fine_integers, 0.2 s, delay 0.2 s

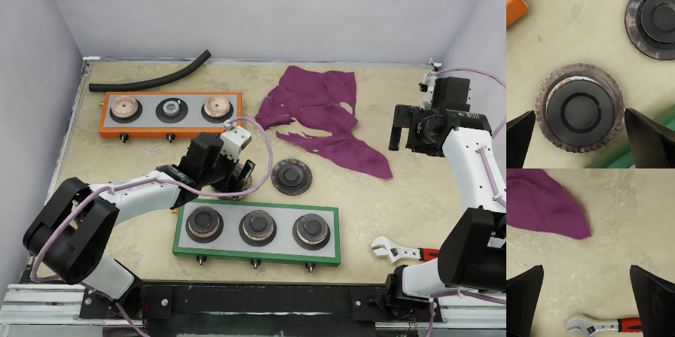R 337 -355 163, 54 -8 -84, -15 -99 0, 87. L 312 78 76, 61 -47 -64, -61 -79 0, 87. Camera -175 32 962, 49 -1 -87, 1 -100 1
33663,-35480,16330,29652,-2289,8739,8662,31192,7820,7580,24776,-8418,11690,8702

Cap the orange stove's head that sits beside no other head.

33674,-35481,16310,29653,-2291,8736,8786,31603,7909,6918,24709,-8466,11809,8806
